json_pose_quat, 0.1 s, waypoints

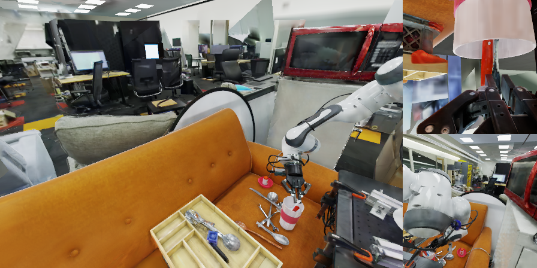R 306 -76 259, -38 80 -47, -91 -40 4, 15. Camera 335 585 903, 54 -68 -49, -79 -61 -3
{"arm": {"position": [0.306, -0.076, 0.259], "rotation": [0.266, -0.711, 0.477, 0.443], "gripper": 0.015}}

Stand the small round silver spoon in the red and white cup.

{"arm": {"position": [0.311, -0.076, 0.231], "rotation": [0.265, -0.726, 0.464, 0.434], "gripper": 0.000}}
